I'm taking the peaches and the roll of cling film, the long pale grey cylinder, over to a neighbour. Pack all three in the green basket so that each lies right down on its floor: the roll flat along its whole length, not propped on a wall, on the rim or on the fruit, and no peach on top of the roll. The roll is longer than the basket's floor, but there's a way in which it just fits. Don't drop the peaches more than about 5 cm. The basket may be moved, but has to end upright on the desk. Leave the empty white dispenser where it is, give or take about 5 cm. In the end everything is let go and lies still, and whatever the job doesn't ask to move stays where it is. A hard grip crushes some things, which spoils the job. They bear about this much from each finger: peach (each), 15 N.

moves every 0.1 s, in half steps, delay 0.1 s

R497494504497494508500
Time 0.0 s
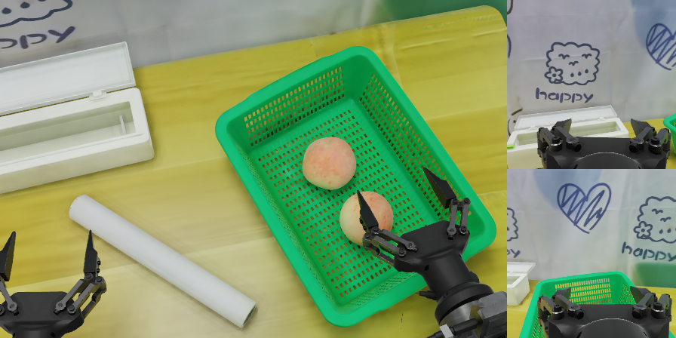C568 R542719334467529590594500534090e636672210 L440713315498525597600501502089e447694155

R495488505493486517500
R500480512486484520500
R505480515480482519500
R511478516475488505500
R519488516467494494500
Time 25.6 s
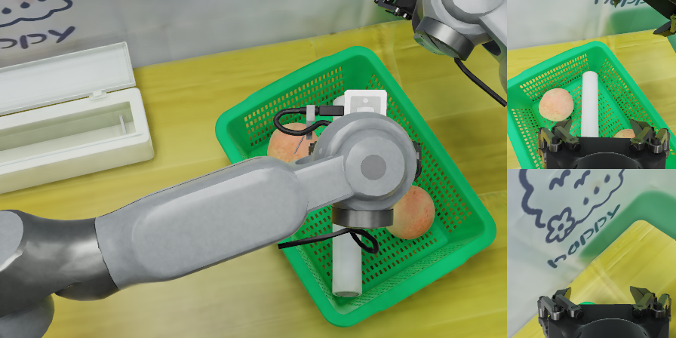C568 R554724393500588547585524454089e613669291 L535728346513588545599488496088e440669285

hold
hold
hold
hold
hold
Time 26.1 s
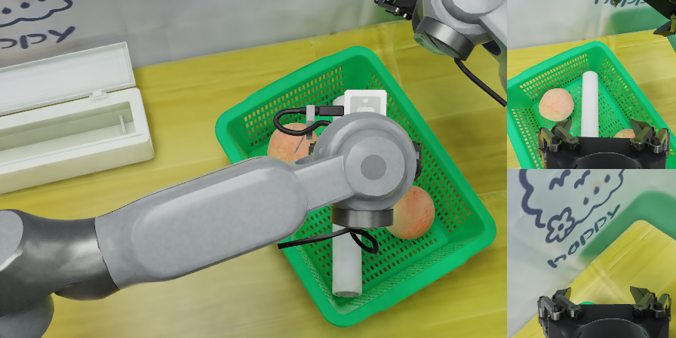C568 R554724393500588547585524454089e613669291 L535727346513588545599488496088e440669286

hold
hold
hold
hold
hold
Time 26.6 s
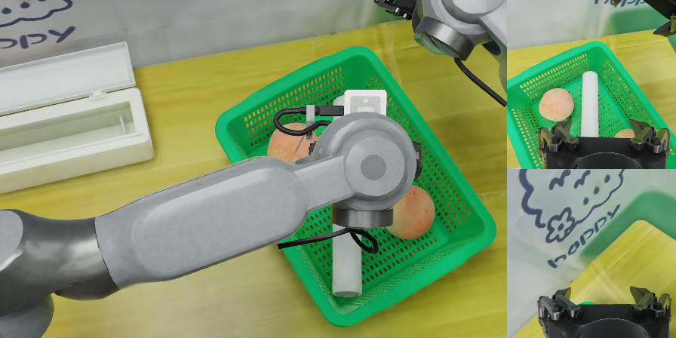C568 R554724393500588547585524454089e613669291 L535727346513588545599488496088e440669286

done
